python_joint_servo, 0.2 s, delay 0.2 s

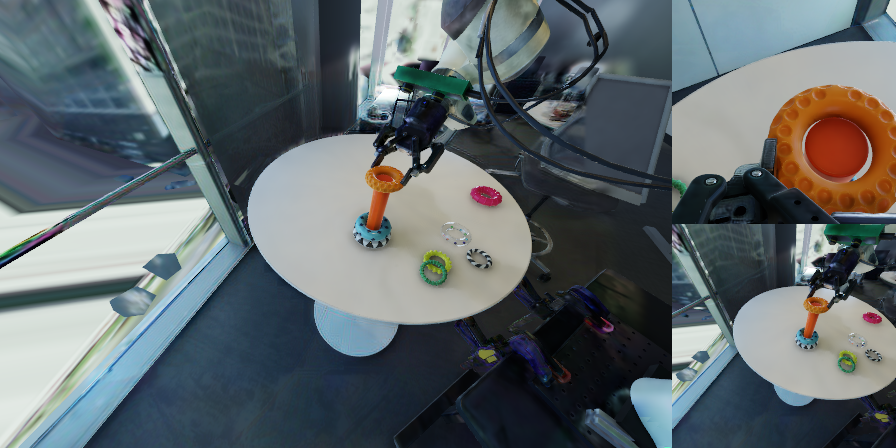R joints 9 22 -7 -105 50 106 55, 579 204 198, -19 69 -70, 97 25 -1, 77. Camera 276 507 469, 60 -35 -72, -48 -88 2
arm.servo_j([0.158, 0.392, -0.114, -1.833, 0.878, 1.856, 0.964])
arm.gripper.move(0.077)

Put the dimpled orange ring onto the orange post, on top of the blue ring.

arm.servo_j([0.167, 0.435, -0.107, -1.855, 0.900, 1.919, 0.915])
arm.gripper.move(0.039)
